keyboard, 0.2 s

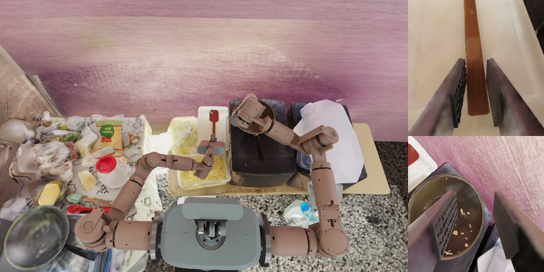R 204 1006 736, 18 64 75, 59 -68 44, 34. L 59 1330 693, 12 69 71, 99 -6 -11, 19. Camera 1506, 0 88 48, 100 0 0

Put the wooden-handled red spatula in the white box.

R> x1 L> a2 r12 s2 x19
